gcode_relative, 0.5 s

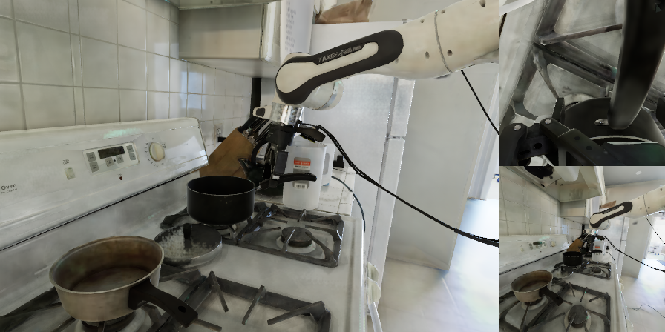R 758 -257 110, 13 9 -99, -57 82 0, 87. Camera 463 468 339, 43 -87 -23, -89 -46 7

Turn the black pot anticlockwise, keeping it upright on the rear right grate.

G91 G1 X-0.4 Y0.4 Z0.8
